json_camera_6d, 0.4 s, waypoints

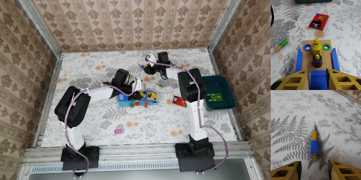R 81 -161 1122, -58 -18 80, 67 -65 34, 35. L 51 22 946, 87 22 43, 3 87 -50, 21. Camera 939, -2 -49 -87
{"right": {"position": [0.081, -0.161, 1.122], "rotation": [-0.461, -0.734, -0.498, 0.675, -0.655, 0.341], "gripper": 0.035}, "left": {"position": [0.051, 0.022, 0.946], "rotation": [0.484, -0.447, -0.753, 0.031, 0.868, -0.495], "gripper": 0.021}}

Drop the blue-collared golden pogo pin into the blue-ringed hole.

{"right": {"position": [0.058, -0.167, 1.154], "rotation": [-0.458, -0.730, -0.507, 0.668, -0.659, 0.345], "gripper": 0.035}, "left": {"position": [0.050, 0.022, 0.946], "rotation": [0.484, -0.447, -0.752, 0.031, 0.868, -0.496], "gripper": 0.020}}
